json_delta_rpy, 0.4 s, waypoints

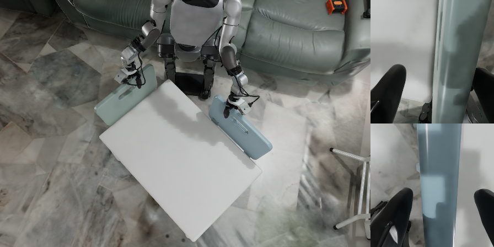R -303 -215 628, -34 1 -94, -71 65 26, 62. L -201 276 639, -25 -10 -96, 61 75 -24, 62. Camera -900 -3 2115, 33 0 -94, 10 -99 3

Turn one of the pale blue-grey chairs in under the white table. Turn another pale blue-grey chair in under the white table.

{"right": {"position": {"x": 6.5, "y": -14.4, "z": 50.0}, "rotation": {"roll": -0.5, "pitch": -1.4, "yaw": -0.3}, "grip": 0.80}, "left": {"position": {"x": 8.9, "y": 11.0, "z": 50.0}, "rotation": {"roll": 0.4, "pitch": -1.2, "yaw": -0.1}}}
